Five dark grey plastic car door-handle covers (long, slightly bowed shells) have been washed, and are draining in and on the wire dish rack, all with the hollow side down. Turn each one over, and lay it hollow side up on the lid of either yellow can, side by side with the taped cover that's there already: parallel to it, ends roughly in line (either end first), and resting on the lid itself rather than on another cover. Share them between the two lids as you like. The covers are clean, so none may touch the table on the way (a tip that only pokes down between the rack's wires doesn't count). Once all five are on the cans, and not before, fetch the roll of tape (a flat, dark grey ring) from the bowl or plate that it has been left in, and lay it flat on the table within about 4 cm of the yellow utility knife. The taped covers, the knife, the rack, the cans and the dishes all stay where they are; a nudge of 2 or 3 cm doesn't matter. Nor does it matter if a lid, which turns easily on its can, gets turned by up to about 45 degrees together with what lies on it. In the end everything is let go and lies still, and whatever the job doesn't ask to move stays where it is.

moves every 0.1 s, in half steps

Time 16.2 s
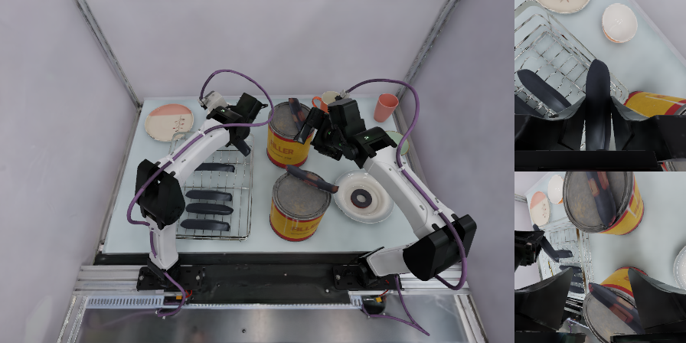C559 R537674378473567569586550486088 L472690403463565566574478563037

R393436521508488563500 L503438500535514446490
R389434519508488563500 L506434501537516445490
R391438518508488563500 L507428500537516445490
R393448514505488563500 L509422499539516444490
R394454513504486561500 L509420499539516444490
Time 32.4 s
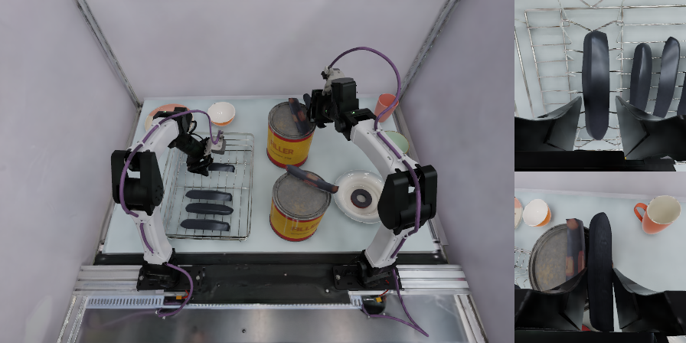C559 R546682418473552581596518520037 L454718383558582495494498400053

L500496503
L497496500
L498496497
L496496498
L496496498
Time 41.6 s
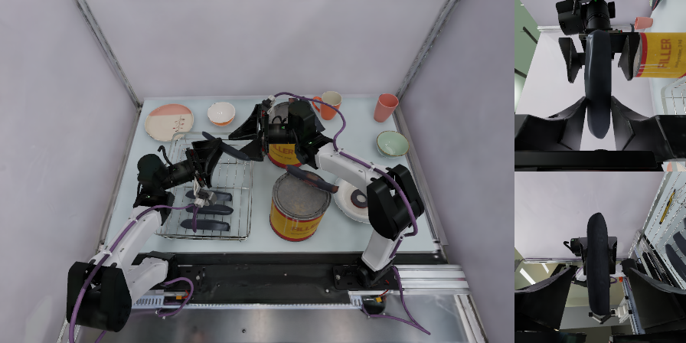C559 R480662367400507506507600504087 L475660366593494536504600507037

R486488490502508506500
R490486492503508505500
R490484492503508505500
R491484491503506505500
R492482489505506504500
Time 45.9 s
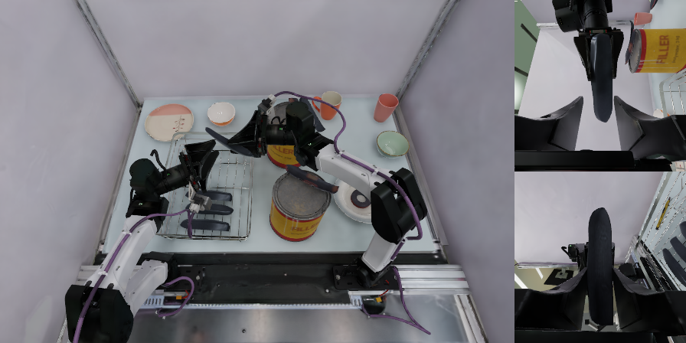C559 R480661368401511513512599509038 L471659361592496540501600506049

R554520550528518456490 L475588488452486519500
R552524536530518452490 L477598502445482519500
R553522531533518450490 L474594508444478522500
R558518530535520449490 L471580508450476523500
R562512532535520449490 L472576505451476524500
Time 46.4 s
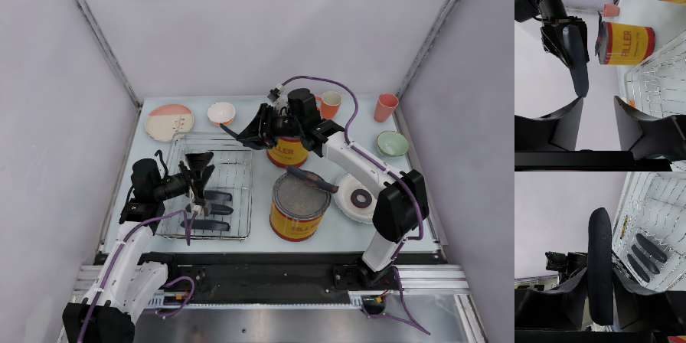C559 R487665376409533526539590521038 L467673361586518547491597479049

R562506532538520449490 L472576502451476524500
R564504536538520449490 L472578502450476523500
R566504534538520449490 L477578499450478523500
R568502538538522449490 L476574497451478524500
R568502538538522449490 L476570497453478523500
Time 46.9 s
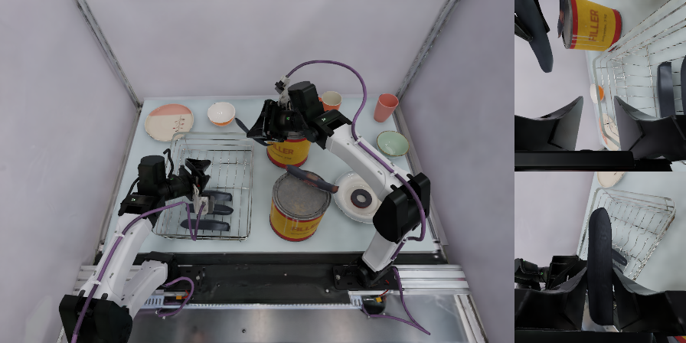C559 R495667382424549542563572529038 L462685361577540550485587454049

R565500537538522449490 L476568497453476523500
R561498535538520449490 L475566496452476522500
R557496533538520449490 L477564494453476521500
R557494536538520449490 L475562496453476521500
R559494539538520449490 L474562494453476521500
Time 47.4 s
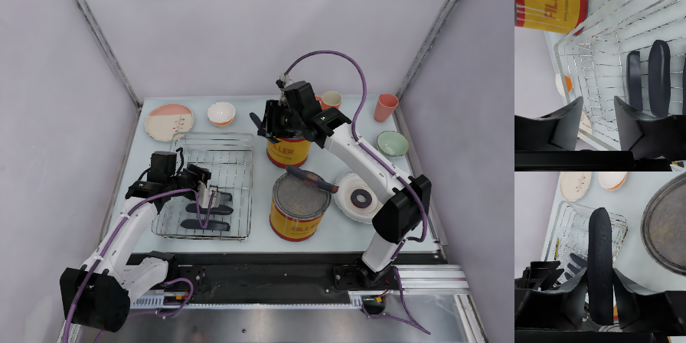C559 R505670388448560561585542532038 L457700362562566543481566427049

R560494541538522449490 L475558493456476521500
R563494544538522449490 L477556494456474521500
R560494543536522448490 L477558492456474521500
R562500550535522449490 L475556493455474519500
R561504552533522453490 L477552494458476520500
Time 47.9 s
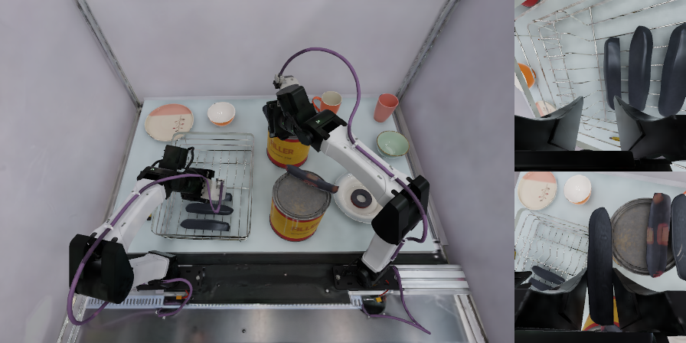C559 R513669394472558577596510528038 L453712361547583530485541410049

R548506547525516466490 L483536493469482515500
R539514546519512475490 L490524492476486512500
R530520543512508482490 L493516490481490508500
R528522544510508486490 L495512493483490507500
R527522542508508487490 L498512494485492506500
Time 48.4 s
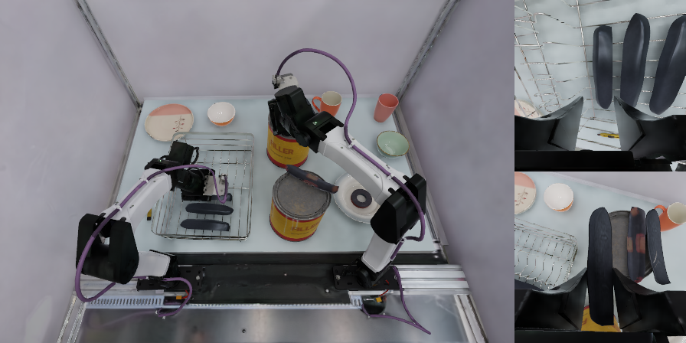C559 R517670398481553582597496524038 L450718361539590522489528405049

R526520538508506490490 L498510494486494505500
R527518535506506491490 L501506494488494504500
R526518533506506491490 L502504496488494504500
R523516533504506492490 L502506496488494504500
R521518529504506492490 L501506494490496502500
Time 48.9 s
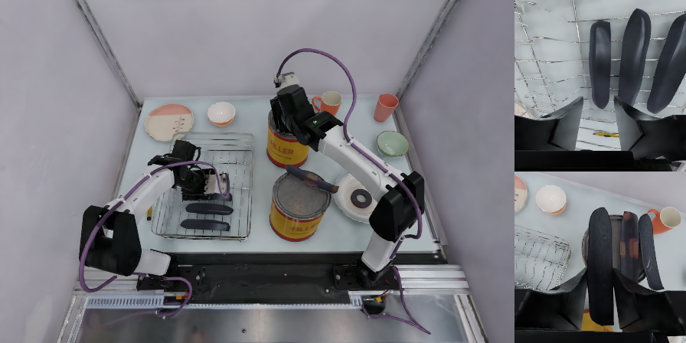C559 R520671402484552584597493523038 L449720361536592518492523403049

R517518525503506493490 L503502493491498501500
R515514521504504495490 L504498495494498502500
R515512518502504496490 L504496495
R514512517502504496490 L505498497
R516512516502504496490 L505498494
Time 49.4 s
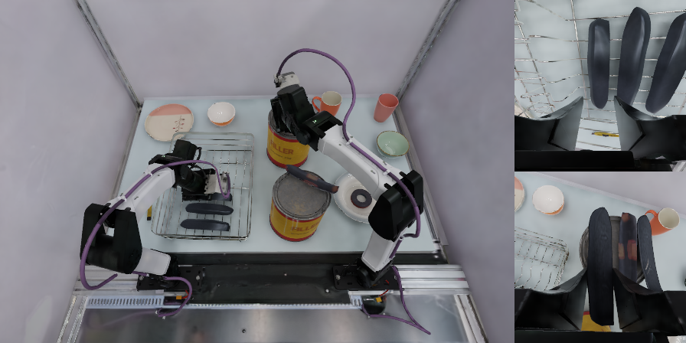C559 R520672403485552584597491523038 L449720360535592517493521402049

R513512515502504496490 L505498497
R512512514 L502498496
R507508510
R503504505
hold
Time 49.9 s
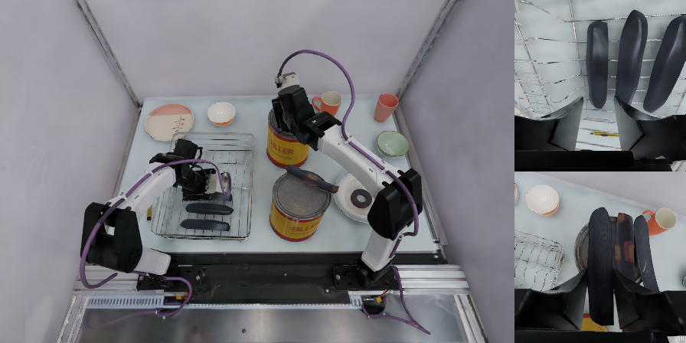C559 R522673405487551585597490521038 L449720360534593516493519402049

hold
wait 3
R502512516500504500490 L502516506
R505524531 L504530512
R504524534500506500490 L504532512
R503528529 L504538512
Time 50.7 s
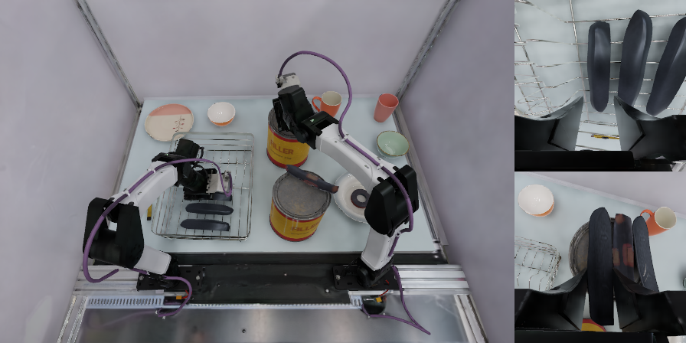C559 R523677409490552585598489519038 L450722361534593515493519402049

R501518522 L501540509
R500510517 L501544504
R499508513 L500538503
R496512508 L500534503
R496514505 L500530503
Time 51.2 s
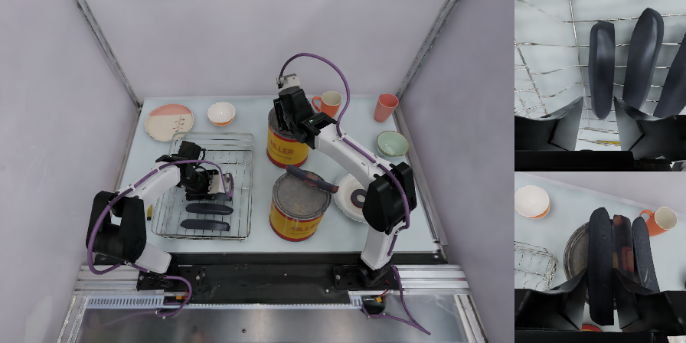C559 R524680411491551585598489517038 L450726363534593516493519402049

R497514502 L498532501
R497514502 L498534497
R497514502500500503490 L498534497
R497510502 L498532497
R497506502 L498526497
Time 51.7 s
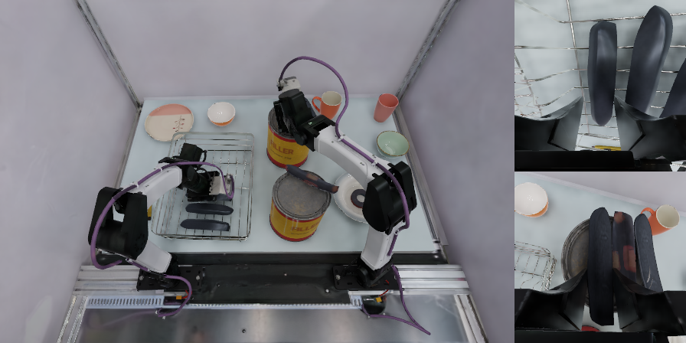C559 R524682411491551585598489517038 L450730364534593516493519402049

R497504502 L498520497
R496502501 L497516495
R496502501 L495514493
R496504501 L495512493
R497504500 L498508497
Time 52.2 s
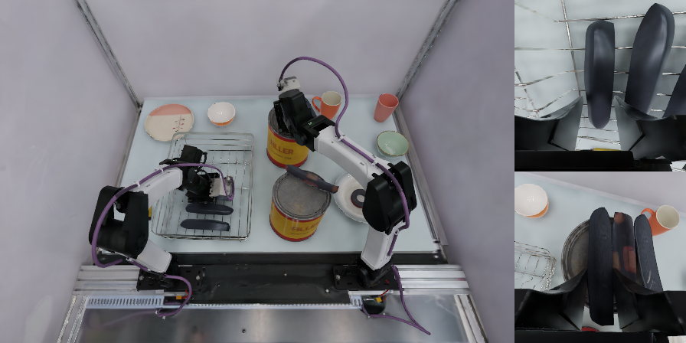C559 R524682411491551586598489517038 L450732363534593516493519402049

R497502500
hold
hold
hold
hold
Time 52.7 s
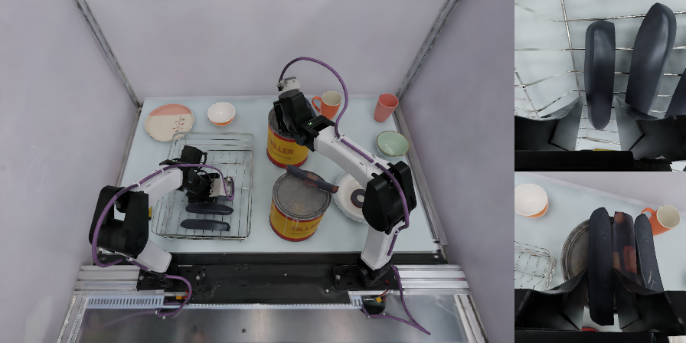C559 R524682411491551586598489517038 L450732363534592516493520402049

R497500500500500500514 L499500498499500498475
R497500500500500500505 L499500498499500498475
L500500497499500498481
R500500500500500500495 L500500497500500500487
L500500497500500500487
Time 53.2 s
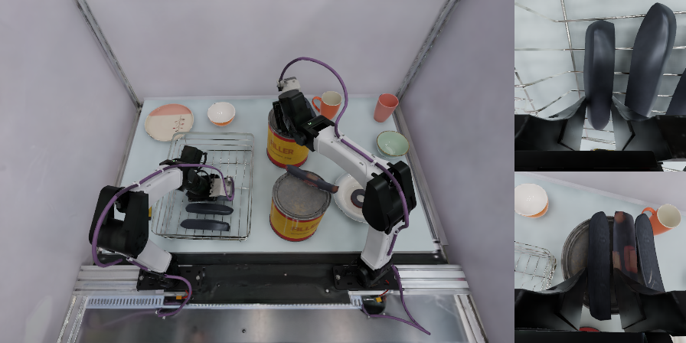C559 R524683411491551585598490517043 L450732363534592516493520402037

L500500497499500498487
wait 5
R500484500 L501470492
R500470497 L500440486
R500454497 L499412481
R500456497 L503416493
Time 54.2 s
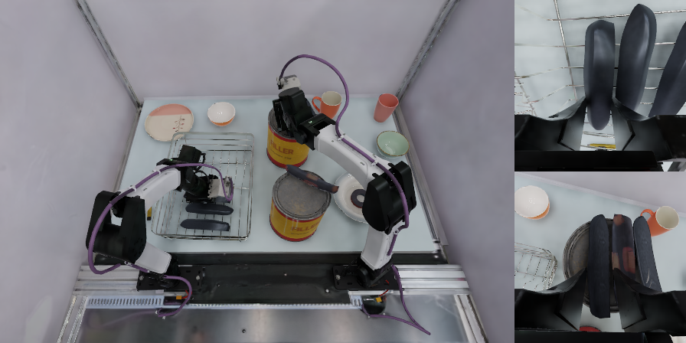C559 R524679411490550586598490517043 L450727360534593514493518402037

R502448486498498501500 L508402501512504496490
R505448469 L511400495514506495490
R503442456490496507500 L517392496519508492490
R499430450490494514500 L521384505528510488490
R489428442487490526500 L528396512537516484490
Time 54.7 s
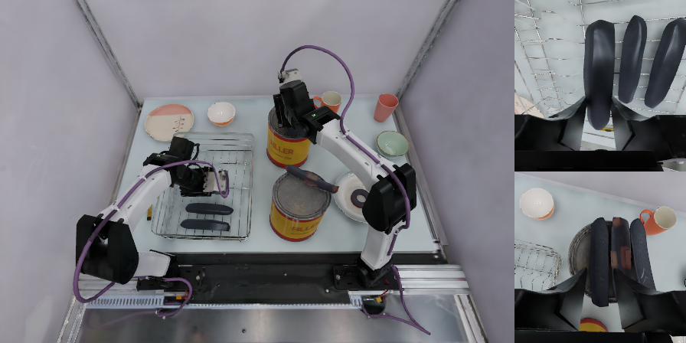C559 R523674409488554584598493518043 L450712360538590523492528404037

R482430437485488535500 L532412514541518481490
R475436440481486543500 L537420521546522478490
R468444444477484548500 L540426526550522477490
R463450450475482552500 L541432527552524476490
R461454452474482553500 L542430532553522475490
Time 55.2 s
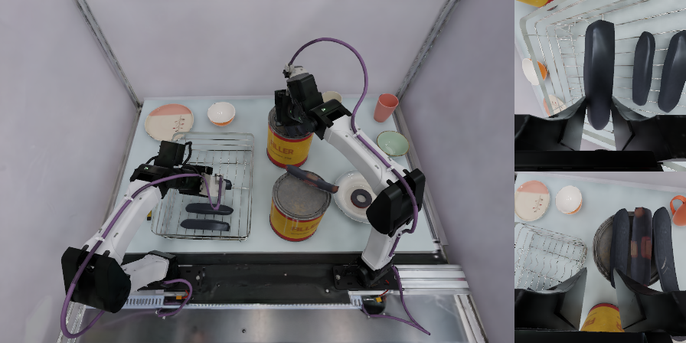C559 R518670402469559575595519524043 L455701361550578538487550414037

R458452451475480554500 L544422538556522475490
R453448450476480556500 L543418541558522474490
R450444450477480555500 L540416540559522473490
R450442450479480557500 L538414540559522473490
R451440451479478557500 L538410537561522472490
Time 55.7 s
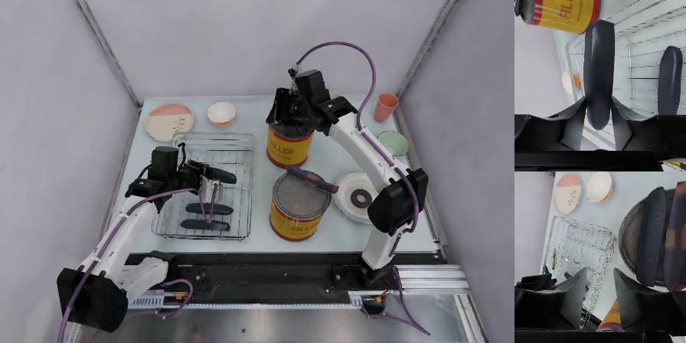C559 R510669398447559561583549525043 L461693365565558549486572432037

R452440453480478558500 L539404538562522474490
R452444453480478558500 L540402536564522472490
R451444451480478558500 L539398534565522474490
R451440451481478560500 L537396532565522474490
R452436453481478560500 L536392531566522473490
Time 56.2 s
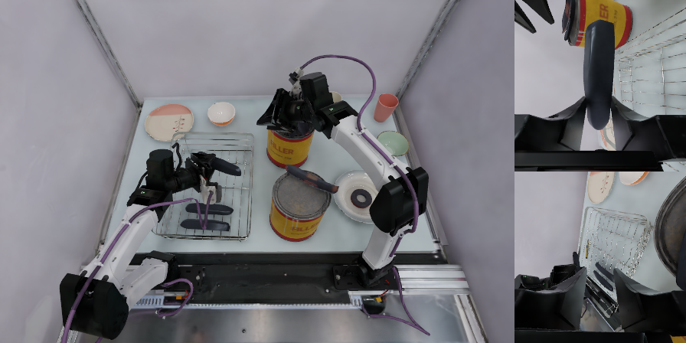C559 R502668393426549547562576519043 L466684369577534554491589456037

R453432455484478560500 L535390529566522473490
R453428455484478560500 L533392526566522473490
R450428450484478560500 L532394524564520472490
R450428447487480558500 L529394521563520471490
R465430454493484546500 L522406514552514476490
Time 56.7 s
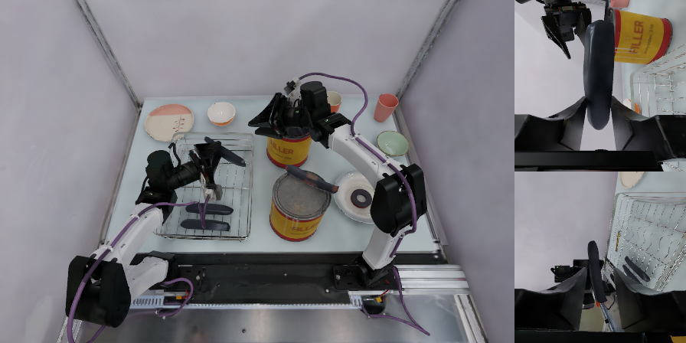C559 R495667389413532536538592509043 L472675373586510550499598482037

R469432453498486538500 L516414508545510481490
R468432451503486532500 L510422503537508484490
R469442449504486527500 L508432501531506485490
R473450451504488524500 L507448503525504487490
R478454454504488519500 L505456504521502488490
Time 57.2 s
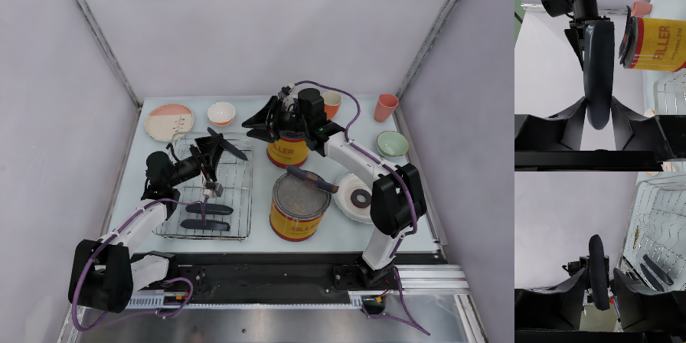C559 R489664385407519531522598504042 L475666375589494545506600501037

R483456458504490519500 L502458503519502489490
R484456460505490518500 L503460505518502490490
R483460458504490517500 L502462503516502491490
R485462462505492514500 L502464503513500491490
R490460465507492510500 L500468503511498492490
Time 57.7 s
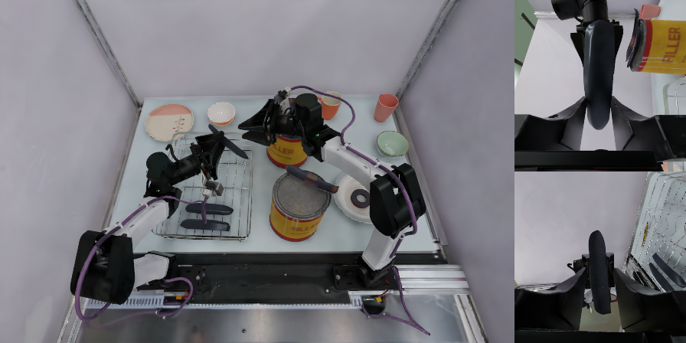C559 R486664383405514529515599502042 L476664375590489542509599506037

R494464470509494509500 L498470504510498493490
R498466472507494507500 L498474504507496493490
R499466474509494506500 L498478504505496494490
R498468472508494504500 L498480504504496495490
R499470474508494504500 L496482505504496495490
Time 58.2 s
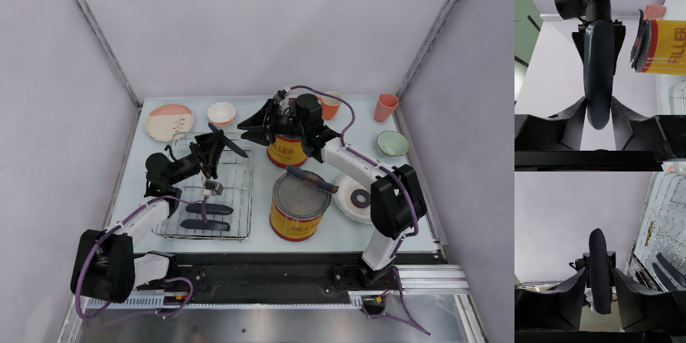C559 R486661381405511528513599504042 L476662375590487541511599509037

R499478481505496504500 L496486505
R500492493 L497488507
R501506502 L497492507
R501512504 L499496506
R499512506 L500496503
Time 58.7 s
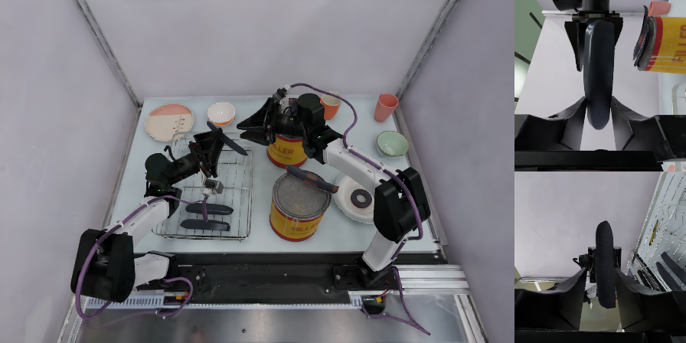C559 R486658378404508526511599507042 L475661376589485543512599510037

R499508506
R499508506
R499508506
R499508506
R499508506
R499508506
R499508506
R501506504
R501506504
R500506503
R500504503
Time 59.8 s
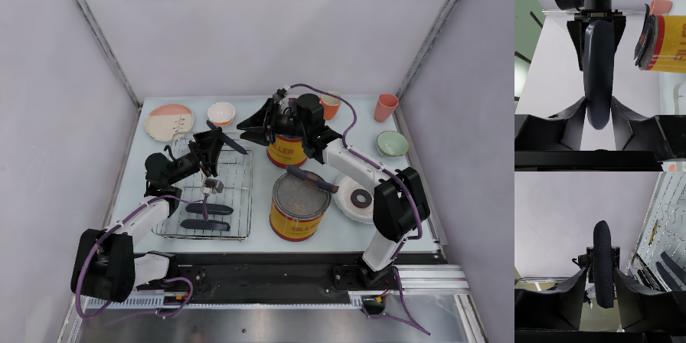C559 R486659378404509526511599506042 L475660376589484543512599510037

hold
hold
hold
hold
R494500499500500500540
R489498498501498502540
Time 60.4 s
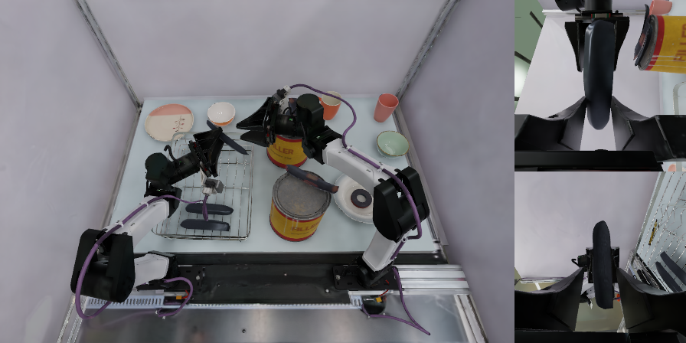C559 R485659379404509526511599506066 L475660376589485543512599510037

R484498494502498503536
R479496491502498503507
R472492485505498504504
R470490482506498505500
R469494480506500505500
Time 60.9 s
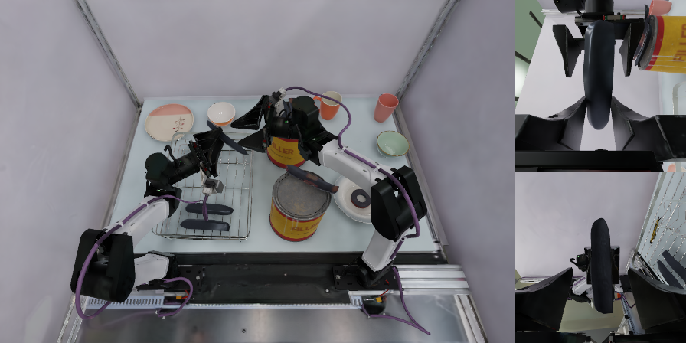C559 R482660377403509524511599506087 L475660376589485543512599510037

R472496481505500504500
R477500484
R481502487
R485502489
R485504489
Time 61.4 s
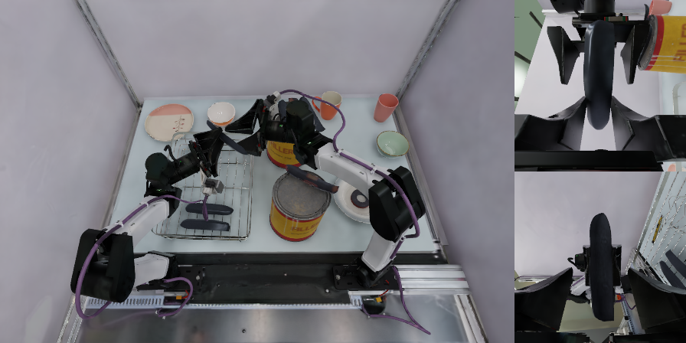C559 R479661374403509524510599506087 L475660376589485543512599510037

R484502487
R485500486
R489498491505502504500
R493496493505502504500
R495492496505502504500
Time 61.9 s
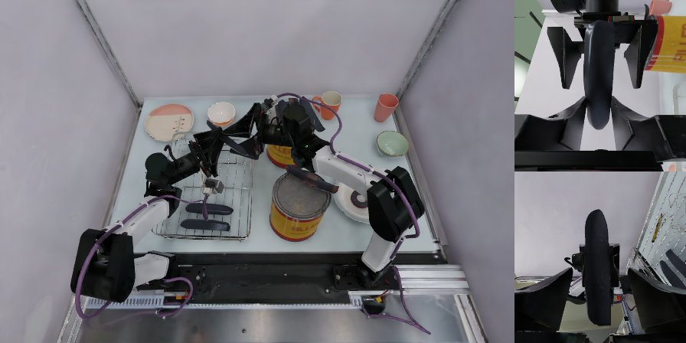C559 R477662372403509524511599506087 L475660376589485543512599510037

R495490496505502504500
R495492496
R497492495
R497492495
R499492498
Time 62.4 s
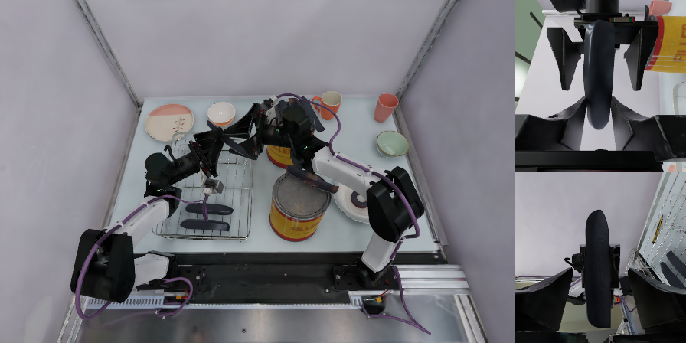C559 R476662372403508525510599507087 L475660376589485543512599510037

R500492500
R502494499
R502494499
R502496499
R500496497
R502496499
R500496497
R500496497
R500496497
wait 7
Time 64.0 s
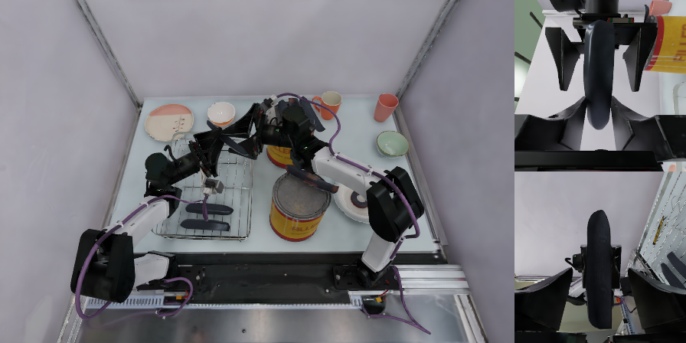C559 R476662372403507525509599508087 L475660376589485543512599510037

R502498499500500500460
R502498499500500500460
R500500500499500498460
R500502500499500498475
R501504502499500498480
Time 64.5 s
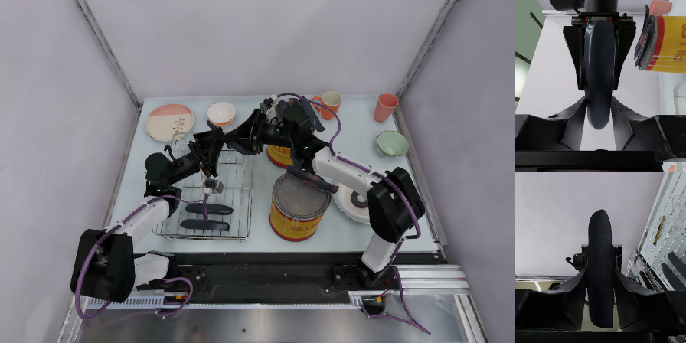C559 R476661372403507525509599508038 L475660376589485543512599510037

R501502502500500500487
R500502500500500500487
R500502500500500500487
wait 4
L500502500498500501515
L500502500498500501515
L500502500498500501513
